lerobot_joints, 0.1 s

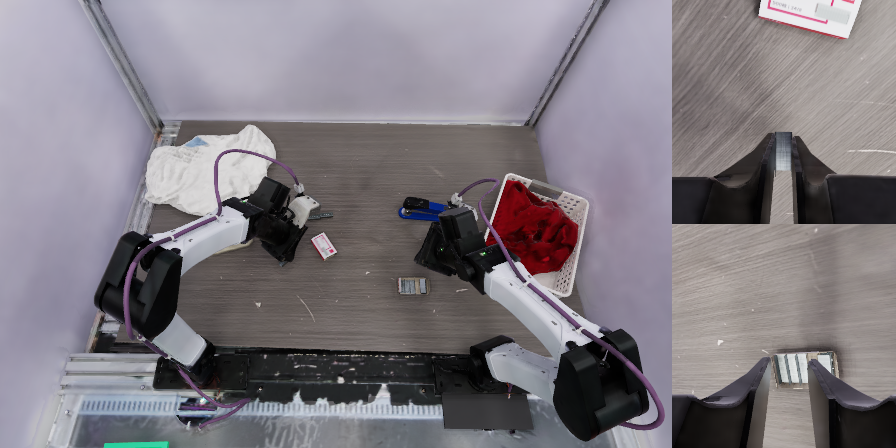R joints 21 63 35 -25 3 37, 246 -192 86, 58 18 -80, -18 -92 -34, 29. L joints -28 92 55 -31 13 13, 270 127 55, 22 -38 -90, -70 -71 13, 11. Camera -166 -1 948, 50 2 -86, 1 -100 -1
{"right_j1.pos": 21.2, "right_j2.pos": 62.7, "right_j3.pos": 35.1, "right_j4.pos": -25.2, "right_j5.pos": 2.8, "right_j6.pos": 37.5, "right_grip.pos": 33, "left_j1.pos": -27.9, "left_j2.pos": 91.5, "left_j3.pos": 55.3, "left_j4.pos": -30.8, "left_j5.pos": 13.2, "left_j6.pos": 12.9, "left_grip.pos": 13}

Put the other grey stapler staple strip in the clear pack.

{"right_j1.pos": 13.5, "right_j2.pos": 64.4, "right_j3.pos": 29.7, "right_j4.pos": -6.8, "right_j5.pos": -15.2, "right_j6.pos": 49.8, "right_grip.pos": 34, "left_j1.pos": -23.0, "left_j2.pos": 99.9, "left_j3.pos": 64.1, "left_j4.pos": -30.7, "left_j5.pos": 31.6, "left_j6.pos": 0.3, "left_grip.pos": 8}
